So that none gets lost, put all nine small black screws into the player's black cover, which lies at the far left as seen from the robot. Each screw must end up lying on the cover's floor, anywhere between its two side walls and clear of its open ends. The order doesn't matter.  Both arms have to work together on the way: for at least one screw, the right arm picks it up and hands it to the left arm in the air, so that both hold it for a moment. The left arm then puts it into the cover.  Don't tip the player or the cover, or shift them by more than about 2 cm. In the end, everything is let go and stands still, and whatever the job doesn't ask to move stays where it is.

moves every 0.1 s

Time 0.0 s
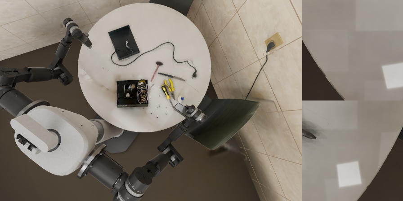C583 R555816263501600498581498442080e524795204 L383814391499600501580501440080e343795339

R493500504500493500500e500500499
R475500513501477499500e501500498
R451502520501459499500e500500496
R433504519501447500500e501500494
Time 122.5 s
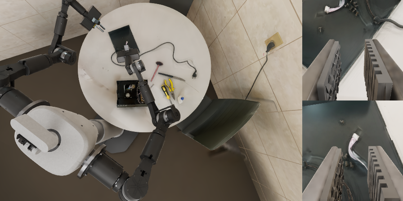C583 R460804380486563577598500518015e515757251 L418803412560571463447500415015e353774359

R523505444495498498500e559474481
R521511450494499498500e545477483
R515509467496499499500e527485488
R508504487e511494495
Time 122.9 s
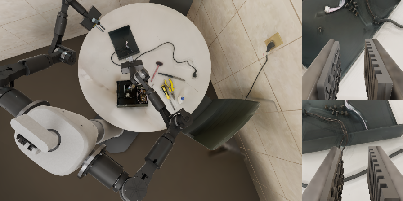C583 R466807360485569571598501520015e535748245 L418803412560571463447500415015e353774359

R503501497
hold
hold
hold
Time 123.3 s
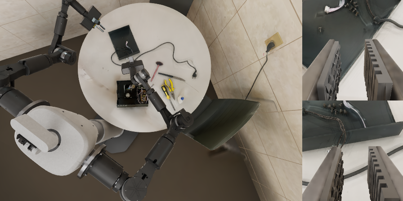C583 R467807360485569571598501520015e535748244 L418803412560571463447500415015e353774359

hold
hold
hold
hold
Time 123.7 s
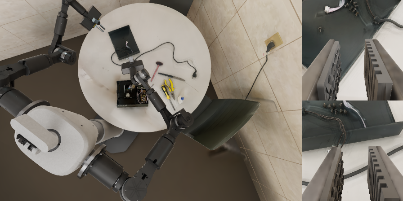C583 R467807360485569571598501520015e535748244 L418803412560571463447500415015e353774359

hold
hold
hold
hold
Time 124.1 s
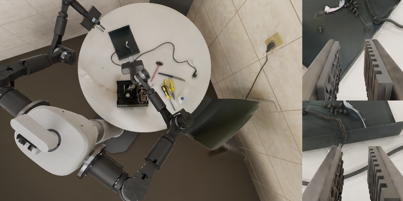C583 R467807360485569571598501520015e535748244 L418803412560571463447500415015e353774359

done
